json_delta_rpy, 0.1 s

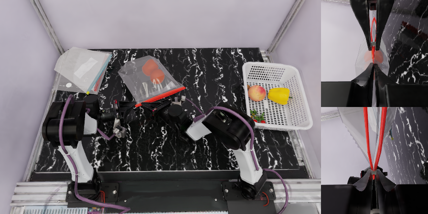R 353 105 91, 75 63 -18, -22 -1 -97, 7. L 352 156 92, 23 -97 -9, -20 4 -98, 2. Camera -166 45 941, 51 -1 -86, -1 -100 0

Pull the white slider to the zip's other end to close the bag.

{"right": {"position": {"x": 7.6, "y": -14.9, "z": -1.7}, "rotation": {"roll": -0.1, "pitch": -0.3, "yaw": 0.1}, "grip": 0.00}, "left": {"position": {"x": -0.2, "y": -0.2, "z": -0.8}, "rotation": {"roll": -0.1, "pitch": -0.3, "yaw": 0.0}, "grip": 0.00}}
